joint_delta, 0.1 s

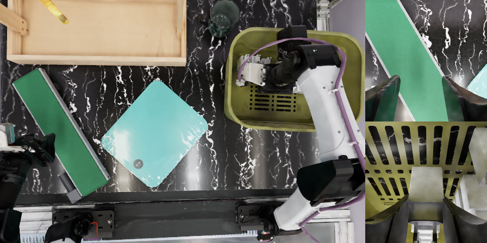R joints 2 132 112 -72 6 -84, 437 -339 68, -2 -9 -100, 100 -6 -1, 36. L joints 15 55 40 -21 12 9, 290 354 169, 81 0 -59, 0 -100 0, 51. Camera 313 0 741, 1 -4 -100, -2 -100 4

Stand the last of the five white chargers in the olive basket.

R498501507494495497489 L500500500500500500499
